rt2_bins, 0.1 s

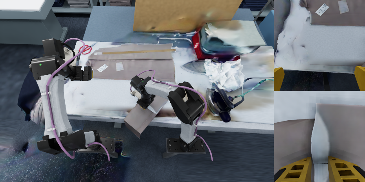R 241 -34 15, -1 -3 -100, 78 -63 1, 18. L 272 294 309, 48 1 -88, -1 -100 -1, 93. Camera -118 7 880, 47 2 -88, 1 -100 -2

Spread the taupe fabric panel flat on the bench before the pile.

0 128 128 127 128 128 128 241 128 128 128 128 128 128 0
